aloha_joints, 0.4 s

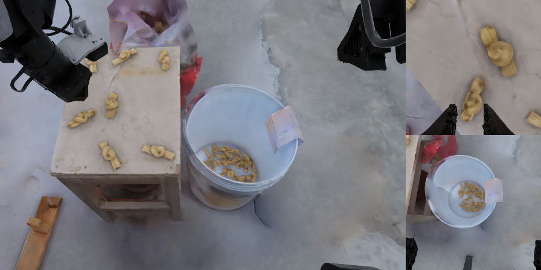R joints -12 77 99 -84 -7 -12, 277 -266 311, 49 3 -87, 3 -100 -1, 94. L joints -6 115 91 -55 5 33, 422 168 75, 18 -11 -98, -64 -77 -3, 24. Camera 54 0 553, 46 -12 -88, -13 -99 7
[-0.110, 2.001, 1.594, -0.964, 0.095, 0.573, 0.25, -0.218, 1.338, 1.736, -1.469, -0.123, -0.215, 1.00]

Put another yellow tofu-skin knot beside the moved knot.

[-0.059, 1.980, 1.569, -1.004, 0.191, 0.885, 0.25, -0.218, 1.338, 1.736, -1.469, -0.123, -0.215, 1.00]
